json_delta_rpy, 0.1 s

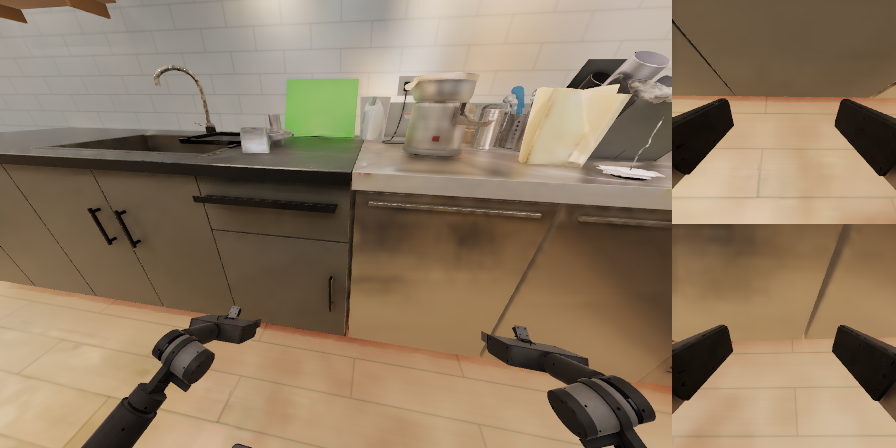R 618 -382 -434, 76 3 -65, 1 -100 -3, 86. L 562 408 -490, 72 1 -69, 3 -100 1, 86. Base. Head 11 28. Camera 141 15 156, 86 17 -48, 20 -98 1

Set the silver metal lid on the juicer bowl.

{"right": {"position": {"x": 1.8, "y": 2.4, "z": 13.0}, "rotation": {"roll": 0.3, "pitch": -0.6, "yaw": 0.1}}, "left": {"position": {"x": 2.9, "y": 0.2, "z": 14.2}, "rotation": {"roll": -0.3, "pitch": -1.1, "yaw": 0.3}}}
